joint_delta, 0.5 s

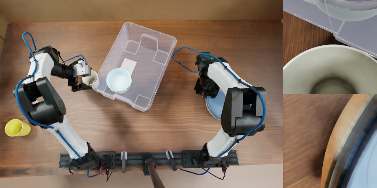R joints 3 109 69 -61 18 28, 288 -291 44, -17 -30 -94, -41 -84 35, 45. L joints 19 123 91 -71 39 111, 374 274 79, 6 -66 -75, -100 -9 -1, 98. Camera 28 29 898, 30 0 -95, -2 -100 0

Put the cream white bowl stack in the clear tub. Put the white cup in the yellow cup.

R500500500500500500499 L492500486518502489501
